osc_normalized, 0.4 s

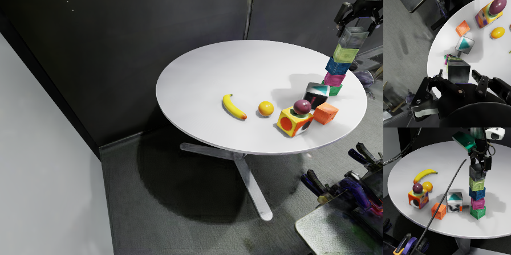R 538 -250 246, -1 0 -100, 57 82 -1, 88. Camera 147 537 533, 66 -24 -71, -42 -90 -8

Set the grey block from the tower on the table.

[0.000, 0.000, 0.000, 0.000, 0.000, 0.000, -0.99]
